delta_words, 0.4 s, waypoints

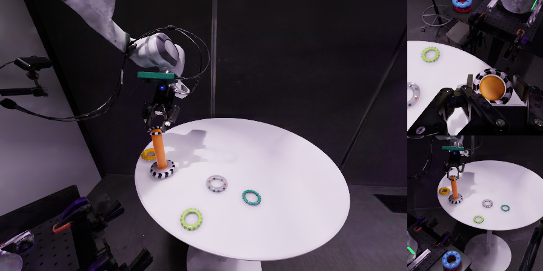R -179 251 507, -19 71 -68, -96 0 27, 60. Camera 454, -1 48 88, 100 1 0

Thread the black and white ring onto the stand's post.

R right 2 down 64 away 2 tipaway 0 close 40
